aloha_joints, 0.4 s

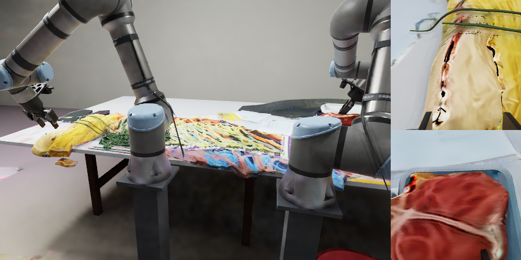R joints -107 -125 -84 -62 118 -92, 647 -458 91, 12 46 -88, 96 -28 -1, 33. L joints 11 -109 -109 -59 61 104, 161 806 90, 50 -1 -87, -3 -100 0, 72. Camera -728 -120 425, 92 26 -31, 27 -96 0
[0.195, -1.898, -1.910, -1.028, 1.061, 1.820, 0.82, -1.871, -2.184, -1.473, -1.082, 2.062, -1.601, 0.37]

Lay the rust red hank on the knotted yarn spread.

[0.195, -1.897, -1.910, -1.028, 1.061, 1.820, 0.82, -1.871, -2.150, -1.446, -1.143, 2.062, -1.601, 0.00]
